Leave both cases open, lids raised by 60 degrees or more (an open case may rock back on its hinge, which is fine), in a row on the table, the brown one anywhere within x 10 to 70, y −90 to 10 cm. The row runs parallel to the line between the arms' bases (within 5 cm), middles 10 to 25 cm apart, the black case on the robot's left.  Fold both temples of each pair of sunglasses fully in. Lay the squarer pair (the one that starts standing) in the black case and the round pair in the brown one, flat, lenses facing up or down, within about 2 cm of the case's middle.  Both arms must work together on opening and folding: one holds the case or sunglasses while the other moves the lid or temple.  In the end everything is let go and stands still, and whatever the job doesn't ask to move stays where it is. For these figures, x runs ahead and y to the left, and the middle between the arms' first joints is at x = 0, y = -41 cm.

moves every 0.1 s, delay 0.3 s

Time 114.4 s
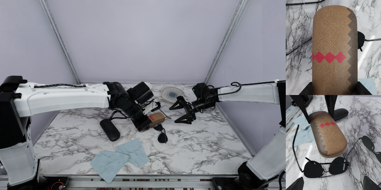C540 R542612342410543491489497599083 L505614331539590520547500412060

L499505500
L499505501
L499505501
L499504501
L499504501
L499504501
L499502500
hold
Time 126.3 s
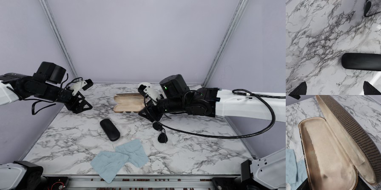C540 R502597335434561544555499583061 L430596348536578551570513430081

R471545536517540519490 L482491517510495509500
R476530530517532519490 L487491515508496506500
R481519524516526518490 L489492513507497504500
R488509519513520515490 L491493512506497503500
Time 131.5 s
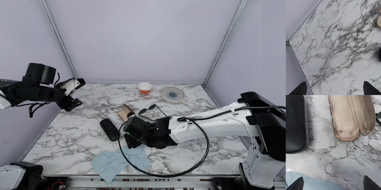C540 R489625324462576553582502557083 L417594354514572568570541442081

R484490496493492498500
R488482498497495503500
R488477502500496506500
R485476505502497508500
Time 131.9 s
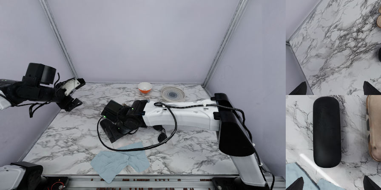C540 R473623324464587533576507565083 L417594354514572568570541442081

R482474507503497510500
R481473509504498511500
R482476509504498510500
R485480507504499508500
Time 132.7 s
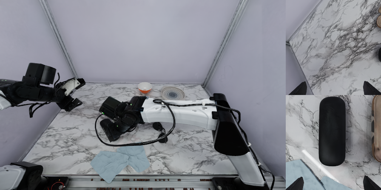C540 R471620324461587530573509568083 L417594354514572568570541442081

R502499499
R503500499
R503500499
R503500498
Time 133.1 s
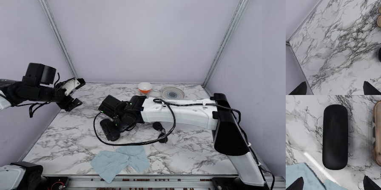C540 R469619325459586531573511568083 L417594354514572568570541442081

R503500499
R503500499
R502498500
R501497500
R501497500
R501498500
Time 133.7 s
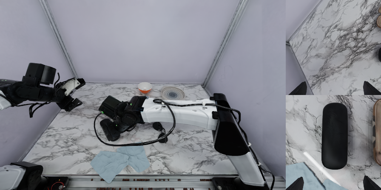C540 R470620324459586531573510568083 L417594354514572568570541442081

hold
hold
R501502500
R501502500
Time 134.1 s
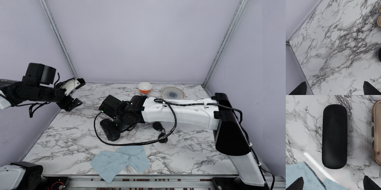C540 R470618325459586531573510568083 L417594354514572568570541442081

R498508502
R494514505
R489524509499502500500
R484532512
R484534512
R483535513
R485530513499502500500
R485520512
R485520511
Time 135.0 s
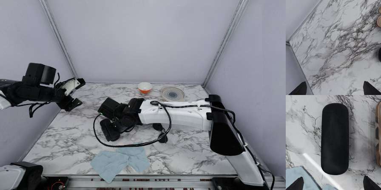C540 R468624326460586531573510568083 L417594354514572568570541442081

R487521510
R487522510
R489523510
R489522510
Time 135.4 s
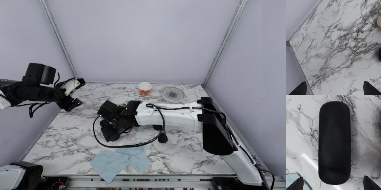C540 R466627327460586531573510567083 L417594354514572568570541442081

R489521510
R489520510
R490519509
R492517507
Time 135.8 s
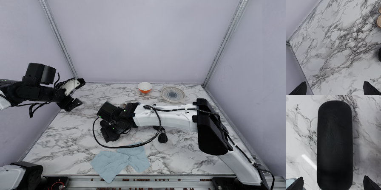C540 R464630328460586532574510567083 L417594354514572568570541442081

R492515506
R493514506
R493514506
R493514505
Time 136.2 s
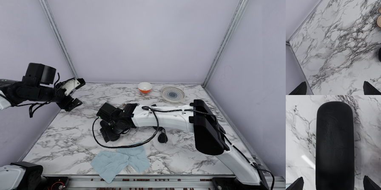C540 R463632329460586532574510567083 L417594354514572568570541442081

R494514506
R495513505
R498509503
R498502501
R498497499
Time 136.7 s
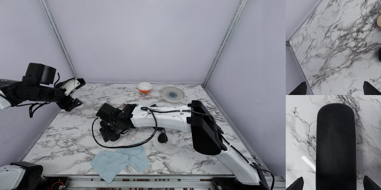C540 R462634330460586532574510566083 L417594354514572568570541442081

R498495498
R499497498
R499497498
R500497498
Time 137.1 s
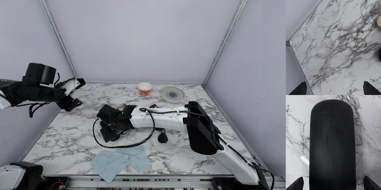C540 R462636331461586532575510566083 L417594354514572568570541442081

R500497498
R500497499
R500497499
R500497499
R500497499
R500497499
R500497499
R500498499
R500498500
R500498500
R500498500
R500498500501500500494
R500498500501500500494
R501498500501501500489
R501498501501501500489
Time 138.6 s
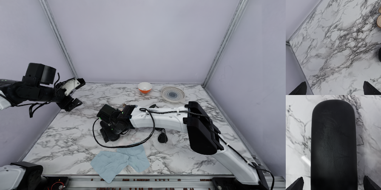C540 R462636331460586531574510566083 L417594354514572568570541442081

R501498501501501500489
R501498502501501500489
R501498501501500500489
R501498501501500500489
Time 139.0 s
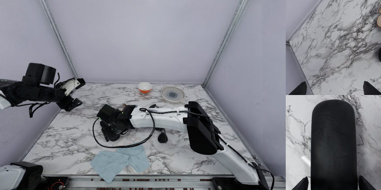C540 R462636331460586531575511566068 L417594354514572568570541442081

R501498501500500500489
R501498501500500500494
R501499501500500500494
R500498500500500500494
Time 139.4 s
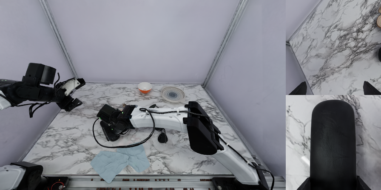C540 R462636331460586532575510566060 L417594354514572568570541442081

R500499499500500500504
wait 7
R501489501 L506503497499504498500
R502479500501499500500 L512506494498508496500
R512468500501493499500 L529514486495519489500
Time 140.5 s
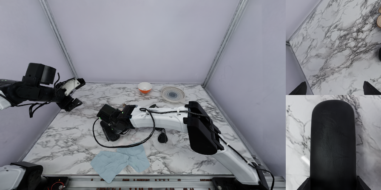C540 R462636331460586532575510566060 L417594354514572568570541442081

R520458500503486498500 L544519478493528483500
R540456500505473497500 L555523473492536477500
R559463500506463495500 L561522471493539473500
R567475501507458494500 L564520470495541470500
R559480502508456497500 L566519470496542468500
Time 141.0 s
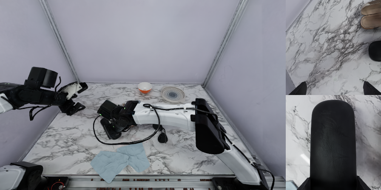C540 R466628330460586531571508570060 L423600350530574560564531430081

R536489499507462500500 L562515471497541467500
R520496494505467501500 L559510473498539467500
R503503492502476501500 L547501479501532472500
R496508493500483501500 L538495482502526477500
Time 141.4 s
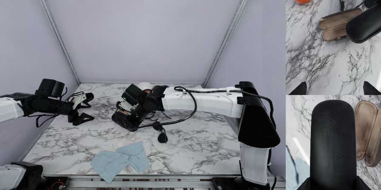C540 R489615333458587523548500588060 L439610342564567537543509410081

R492510493499489501500 L524489488504517483500
R492510494498492501500 L515489491503512488500
R493510495498494501500 L510493492501508492500
R493510496498494501500 L507496493500506494500
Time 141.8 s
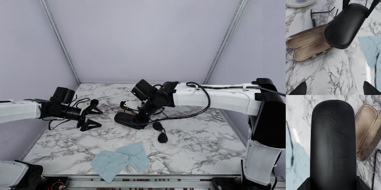C540 R494613332454587519531496595060 L450614337584551517519500402081

R494510496498495501500 L506498493499505495500
R495510497498497500500 L505499493498505496500
R497510499 L504499493498504497500
R499509500 L503500495498503498500
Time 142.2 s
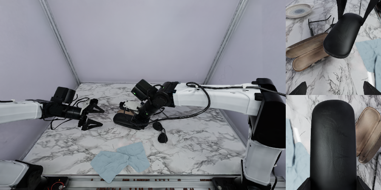C540 R493613331452586517527496596060 L452612337588546515515503401081

R500509500 L502499497
R500506500
R500502501
hold
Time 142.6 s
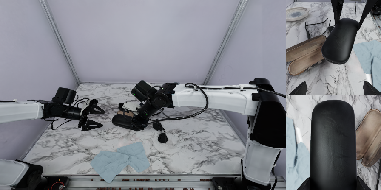C540 R492614331451586514525498597060 L453612335589543511511502401081

hold
hold
hold
hold
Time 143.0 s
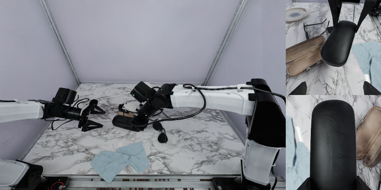C540 R492615331452587514525498597060 L453612335590543510511500401081

L500499502
L507503503502500500500
L515507504504500501500
L523511505506500500500
L523514507506498501500
